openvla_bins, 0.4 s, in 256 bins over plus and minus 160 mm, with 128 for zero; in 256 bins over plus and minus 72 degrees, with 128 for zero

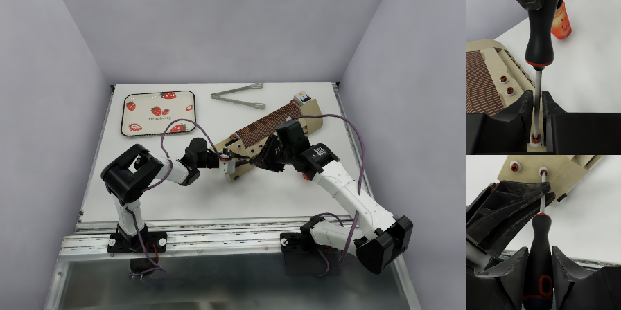R 87 23 858, -43 -6 90, 80 43 41, 26. L 50 20 944, 100 1 9, -1 100 1, 7. Camera 958, 3 -50 -86

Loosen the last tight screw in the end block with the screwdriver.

133 128 129 145 130 85 0 128 128 128 128 128 128 12
